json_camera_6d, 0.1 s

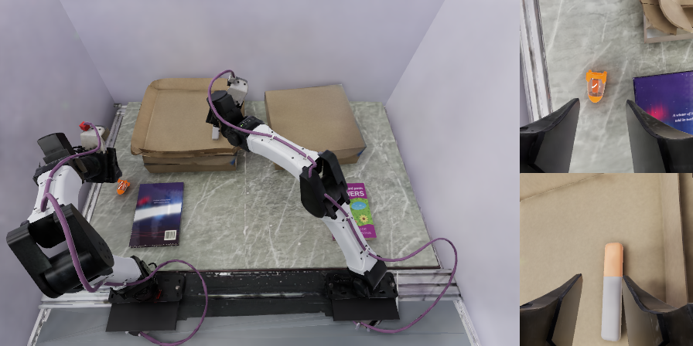R -136 -197 903, -24 -57 79, 90 17 40, 39. L -459 -4 842, 3 -21 98, 100 7 -1, 46. Camera 858, 2 -52 -86
{"right": {"position": [-0.136, -0.197, 0.903], "rotation": [0.356, -0.807, -0.471, 0.903, 0.168, 0.396], "gripper": 0.039}, "left": {"position": [-0.459, -0.004, 0.842], "rotation": [0.066, -0.975, -0.211, 0.997, 0.071, -0.014], "gripper": 0.046}}

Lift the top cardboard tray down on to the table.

{"right": {"position": [-0.117, -0.213, 0.887], "rotation": [0.323, -0.781, -0.535, 0.922, 0.132, 0.364], "gripper": 0.040}, "left": {"position": [-0.461, -0.028, 0.808], "rotation": [0.025, -0.973, -0.229, 1.000, 0.027, -0.007], "gripper": 0.046}}
